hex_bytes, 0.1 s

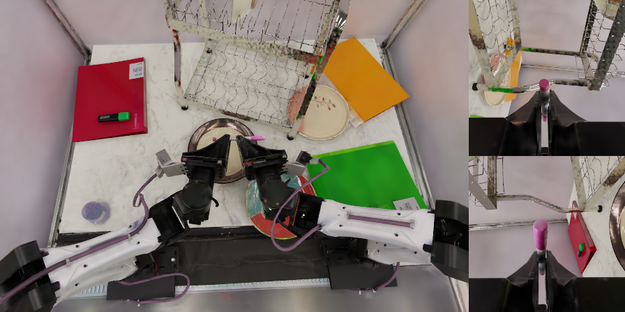R 26 589 256, -19 11 98, 2 99 -10, 9. L -22 590 258, 12 10 99, -1 -99 11, 8. Camera 815, 1 94 35, 100 -1 0

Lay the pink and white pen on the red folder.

8008008008008008008648327EE81580C83881BFFF
